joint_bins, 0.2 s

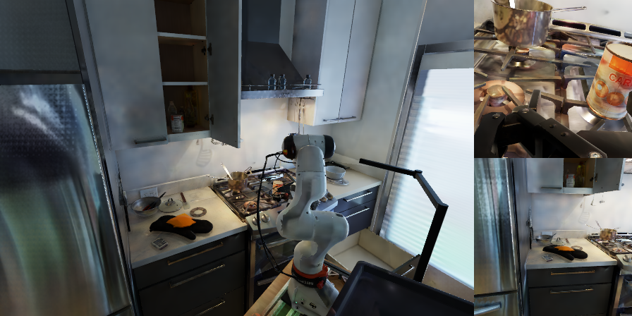R joints -54 29 -4 -126 136 121 10, 457 -503 134, 91 -34 -24, -31 -94 14, 88. Camera -274 707 870, 64 -70 -33, -74 -68 0

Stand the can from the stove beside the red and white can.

125 143 128 151 130 137 147 254
